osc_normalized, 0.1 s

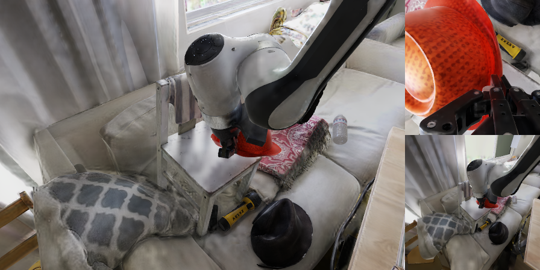R 498 152 367, 0 -32 -95, -33 90 -30, 6. Camera 263 537 842, 49 -54 -68, -78 -63 -6

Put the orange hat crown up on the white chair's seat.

[0.056, 0.086, -0.086, -0.100, -0.031, 0.010, 1.00]
